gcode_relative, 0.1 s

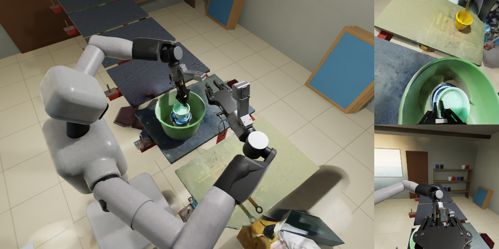R 450 -129 462, 14 99 7, 99 -14 0, 24. L 482 83 143, 0 -43 -90, -92 -35 17, 7. Camera 64 -540 992, 33 49 -81, 83 -56 1

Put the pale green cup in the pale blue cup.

T1 G91 G1 X0.0 Y0.0 Z0.0 A0.0 B0.0 C0.0 S23.9
T2 G91 G1 X-0.7 Y0.8 Z-7.9 A0.5 B0.6 C0.0 S0.0
